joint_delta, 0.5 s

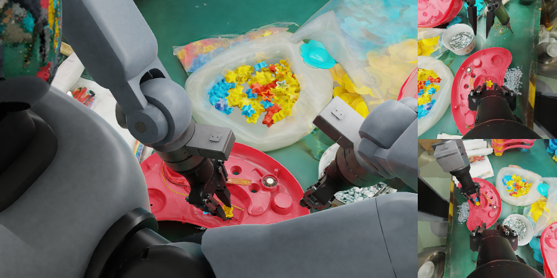R joints -116 -44 51 113 64 -14 -22, 380 -181 127, 5 33 -94, 99 -10 2, 33. L joints -35 -75 106 -112 -100 23 -25, 324 -56 31, 15 -32 -94, -96 -26 -7, 24. Camera -171 -357 1126, 46 31 -83, 56 -83 0

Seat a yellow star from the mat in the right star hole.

R500500500500500500500501 L508498504506506496500496
